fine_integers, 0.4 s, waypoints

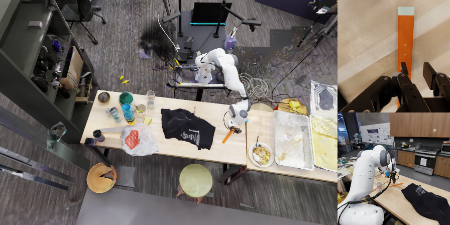R 633 215 53, 1 0 -100, 64 77 1, 29. Camera 1412 -373 1897, -47 0 -88, 0 100 0
63347,21545,5348,10670,29418,152,2917

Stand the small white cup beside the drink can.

62512,21088,24406,10690,29546,-2,2900
